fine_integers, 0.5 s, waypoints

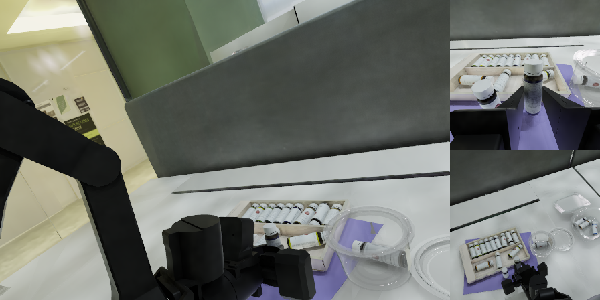R 401 -83 62, 95 0 -32, -1 -100 -2, 21. Camera 74 -336 359, 75 61 -25, 51 -78 -37
40083,-8331,6187,-25455,229,-18225,2056

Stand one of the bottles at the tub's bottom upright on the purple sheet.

39955,-8308,4394,-25531,90,-18253,1957
